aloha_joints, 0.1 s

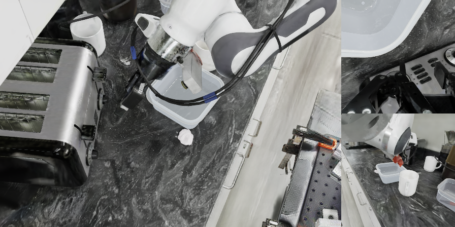R joints -84 77 75 -129 -74 150 19, 599 54 68, 38 53 -75, -29 84 45, 46. Camera 288 520 963, 19 -47 -86, -92 -38 0
[-1.472, 1.348, 1.300, -2.246, -1.289, 2.616, 0.336, 0.52]

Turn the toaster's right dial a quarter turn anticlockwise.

[-1.392, 1.175, 1.282, -2.215, -1.468, 2.620, 0.504, 0.52]
